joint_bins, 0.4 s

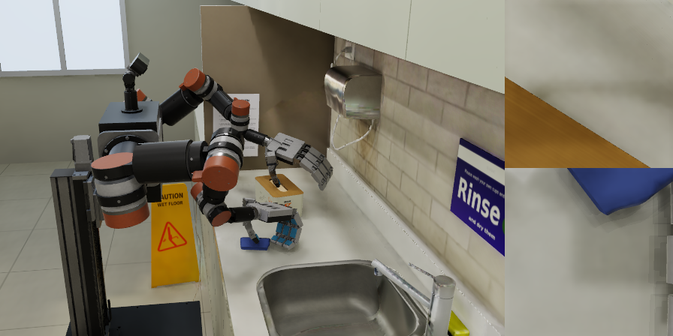R joints 8 73 111 113 141 71 148, 427 -260 24, -12 -8 -99, -99 -4 13, 36, tips -100 -64 137, -101 -114 137, -73 -128 132, -48 -145 130. L joints -40 109 -154 67 -50 -30 106, 578 33 117, 18 35 -92, 97 -21 11, 144, tips -104 36 147, -158 206 126, -126 220 127, -95 235 127. Camera 173 -1768 840, 13 93 -34, 99 -14 0

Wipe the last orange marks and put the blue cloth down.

127 143 105 128 121 157 146 70 128 128 128 128 128 128 128 128 128 128 128 128 128 128 128 128 128 128 128 254 128 128 128 128 128 128 128 128 128 128 128 128
